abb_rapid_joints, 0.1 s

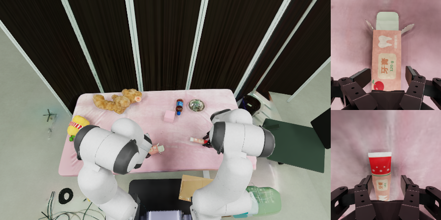R joints 3 17 -17 -143 60 138 -12, 423 -281 36, 7 50 -86, -99 15 2, 46. L joints -30 5 6 -160 -86 165 86, 335 125 39, 11 -32 -94, -94 -33 0, 58. Camera -116 16 1197, 57 0 -82, 3 -100 2
T_ROB_R: MoveAbsJ [3.2,16.5,-17.2,-143.2,59.8,137.9,-12.1], vmax, fine, tool0;
T_ROB_R: g_MoveTo 45.8;
T_ROB_L: MoveAbsJ [-30.2,4.9,6.1,-160.2,-86.3,165.2,85.7], vmax, fine, tool0;
T_ROB_L: g_MoveTo 57.6;

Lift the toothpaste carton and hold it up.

T_ROB_R: MoveAbsJ [3.0,19.5,-16.6,-141.0,61.2,138.4,-13.9], vmax, fine, tool0;
T_ROB_R: g_MoveTo 46.0;
T_ROB_L: MoveAbsJ [-30.7,9.0,5.3,-157.8,-88.4,166.5,87.3], vmax, fine, tool0;
T_ROB_L: g_MoveTo 57.5;
